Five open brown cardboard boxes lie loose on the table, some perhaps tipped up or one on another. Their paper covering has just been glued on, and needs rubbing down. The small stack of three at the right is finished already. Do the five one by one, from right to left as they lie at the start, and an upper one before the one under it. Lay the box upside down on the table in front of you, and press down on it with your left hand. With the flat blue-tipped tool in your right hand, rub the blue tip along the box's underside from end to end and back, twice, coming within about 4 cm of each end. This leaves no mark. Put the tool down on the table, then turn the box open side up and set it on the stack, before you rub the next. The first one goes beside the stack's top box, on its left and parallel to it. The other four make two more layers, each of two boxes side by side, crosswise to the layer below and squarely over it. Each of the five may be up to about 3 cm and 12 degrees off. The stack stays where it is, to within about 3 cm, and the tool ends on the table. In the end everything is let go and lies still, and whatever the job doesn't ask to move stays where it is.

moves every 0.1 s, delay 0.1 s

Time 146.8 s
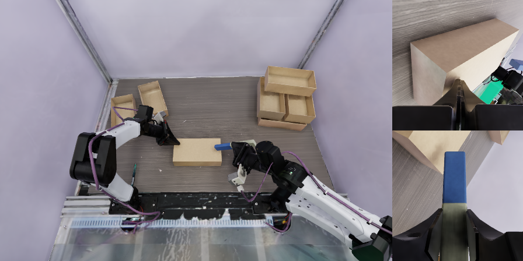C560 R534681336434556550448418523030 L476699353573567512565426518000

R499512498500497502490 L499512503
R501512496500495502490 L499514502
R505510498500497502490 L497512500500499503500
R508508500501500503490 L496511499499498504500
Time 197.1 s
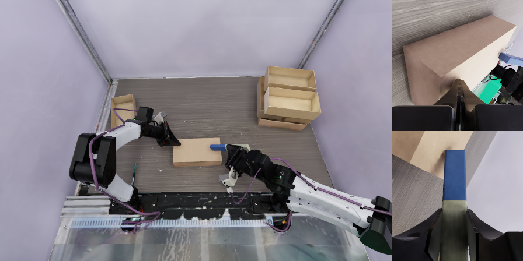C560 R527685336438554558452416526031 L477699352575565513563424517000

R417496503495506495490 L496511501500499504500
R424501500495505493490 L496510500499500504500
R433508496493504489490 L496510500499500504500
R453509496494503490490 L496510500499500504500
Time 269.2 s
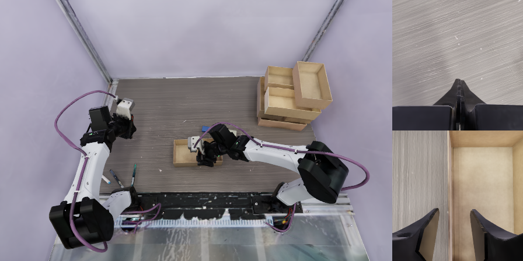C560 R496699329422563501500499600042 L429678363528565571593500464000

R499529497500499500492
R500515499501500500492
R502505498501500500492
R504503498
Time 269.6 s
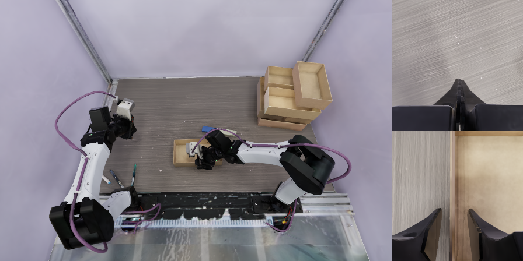C560 R495708329423564499499500600035 L429678363528565571593499464000

R507504496499500498472
R509505495498500497473
R513495496497503495476
R517485497496505493500
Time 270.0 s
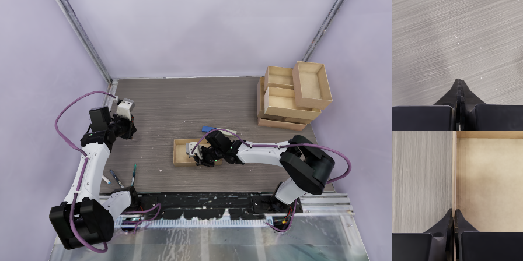C560 R495708328423564499499500600003 L429678363528565571593499464000

R526466507495511493500
R534450518496517493500
R543438537499526496500
R551435550501532498499
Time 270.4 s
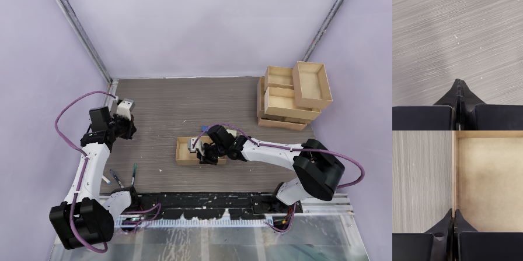C560 R499699330426567502507504600003 L429678363528565571593499464000

R558440554500535497499
R561446553499536496499
R561450553498537496499
R561451553498537496499
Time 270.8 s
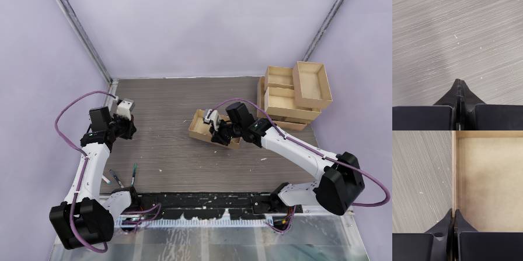C560 R514679348430566529540503592003 L429678363528565571593499464000

R563451554499538497499
R564451556500539497499
R566460559500541497499
R568470561498542497499
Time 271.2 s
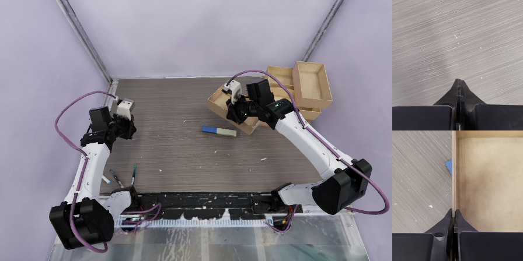C560 R531661367445564553571501571003 L429678363528565571593499464000

R572480562498544497499
R574483563498546497499
R574485563500545498499
R573484564501544498499
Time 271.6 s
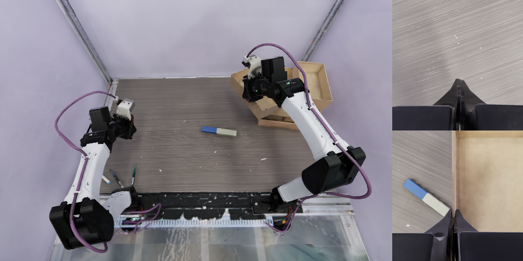C560 R550653387471566569593502537003 L429678363528565571593499464000

R571488562502542498499
R570490560502541497499
R559499548502534497499
R549506537501528497499
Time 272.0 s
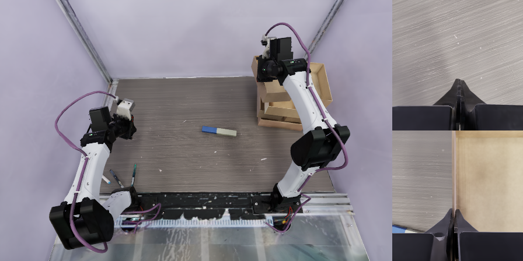C560 R568650408499565576600502500003 L429678363528565571593499464000

R534511518500518497499
R523509507500511497499
R517501501501507497499
R515497499502506497499
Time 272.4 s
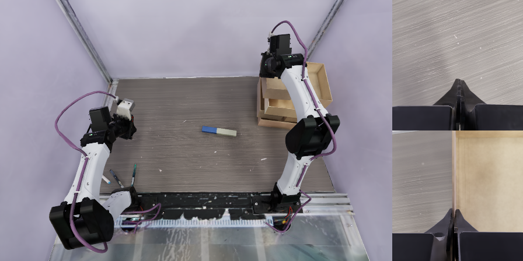C560 R575655415510566574599501485003 L429678363528565571593499464000

R514497499502505497499
R513497499502505497499
R513497499502504497499
R513497499502504497499
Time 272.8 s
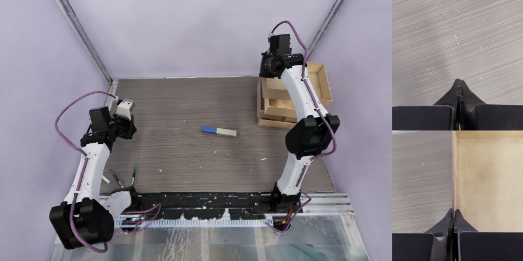C560 R576655415511566574599502484003 L429678363528565571593499464000

R512496499502504497499
R510492500503503498499
R506490500503502499499
R502490499
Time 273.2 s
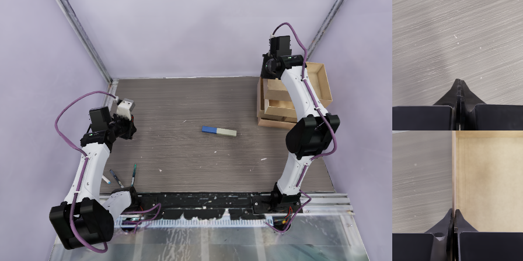C560 R578657415515567573598499481003 L429678362528565571593499464000

R500492498
R499493498
R498495499
R498498499
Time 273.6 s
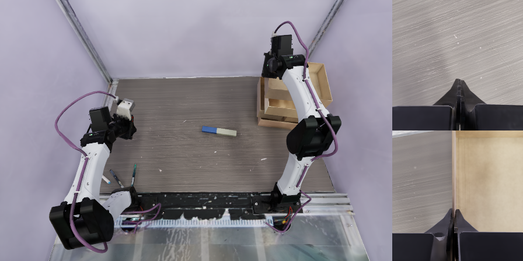C560 R579655415516565574598499480003 L429678362528565571593499464000

R498501500
R499502500
R499502500
hold
R499502500
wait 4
R500502503501499500499
R500503505503498500499
R501511505503498500499
R503518503502497500499
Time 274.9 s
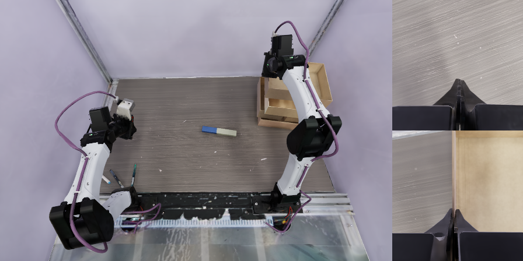C560 R579656415515564575598500480003 L429678362528565571593499464000

R505515501 L500499501500500500514
R506508501503499500499 L500499500500500500512
R504501499502500500499 L500499501500500500530
R502502497499500499499 L500500501500500500519
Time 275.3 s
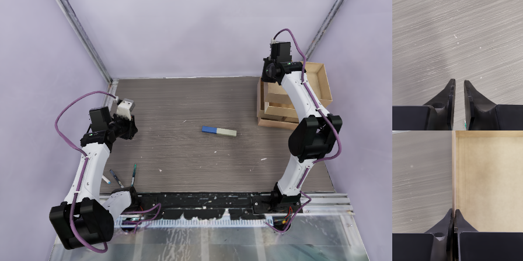C560 R580662415515565575598500481003 L429678362528565571593499464015

R501501494497500499525 L500499501500500500540
R502501491496500499525 L499499501500500500530
R502490485495501499521 L499499501500500500521
R501478478494501499500
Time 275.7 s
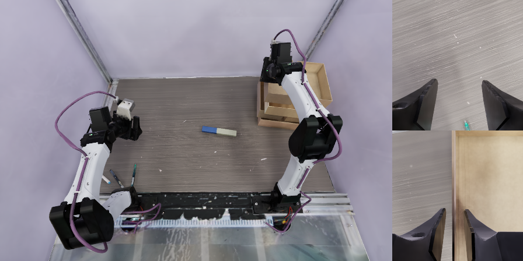C560 R580662414515565574598500481026 L429679362528565570593499464058

R498457475496501499500
R495443474
R481447468501496499500
R466459463503492499500
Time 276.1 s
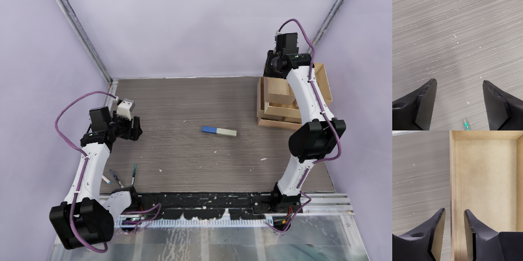C560 R580648411515564575598500480027 L430679362528565570593499464059

R447485450501486499500
R436498443501484499500
R437506445501484499515
R443504453502486499515 L499498501
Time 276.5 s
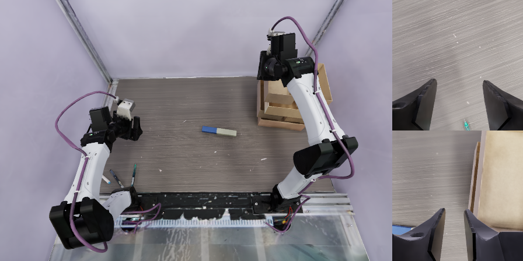C560 R567639398506561579600500492027 L430679362528566570593499464059

R459503470502490499530 L499498501
R473505481501494499520 L499498501
R487508493500498499514 L499498501
R495510498 L499498501
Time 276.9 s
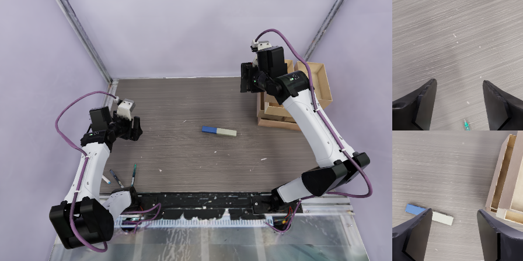C560 R550638384494558581600500508059 L430679362528566570593499464059

R498509501 L500498501
R498507501
R498507501
R498507501
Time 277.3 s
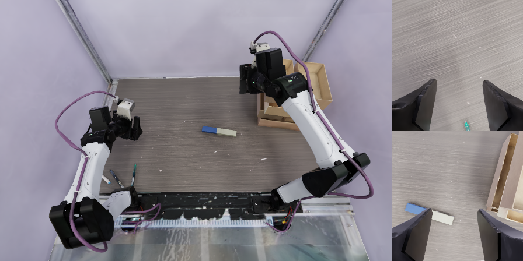C560 R550639384494558581600499508060 L430679362528565570593499464059

R498506500
R498505500
R499503501
R499503501
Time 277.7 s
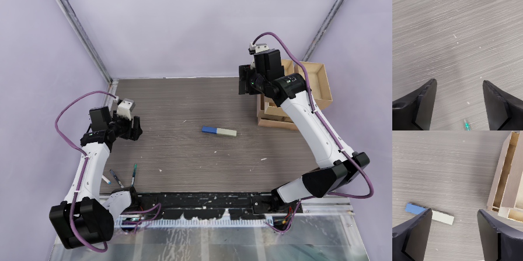C560 R549640384494559581600499508060 L430679362528565570593499464059

R500502501
R500502501
R500502501
R500502501
R500502501
R500502501
hold
R500502501
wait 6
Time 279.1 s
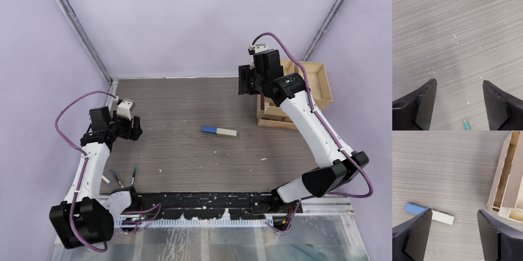C560 R549640384494559581600499508060 L430679362528565570593499464059

hold
hold
hold
hold
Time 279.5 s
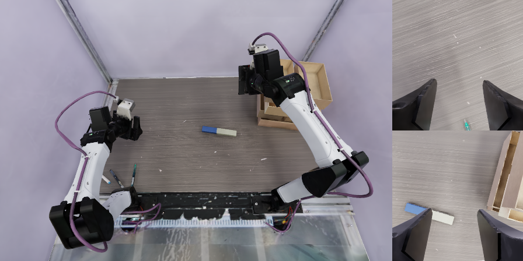C560 R549640384494559581600499508060 L430679362528565570593499464059

hold
hold
hold
hold
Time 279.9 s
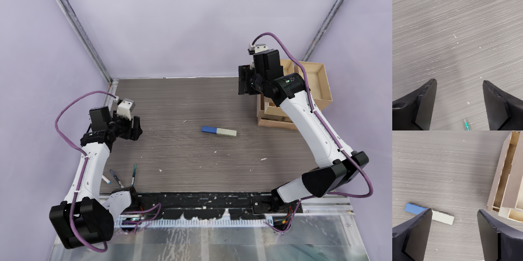C560 R549640384494559581600499508060 L430679362528565570593499464059

done
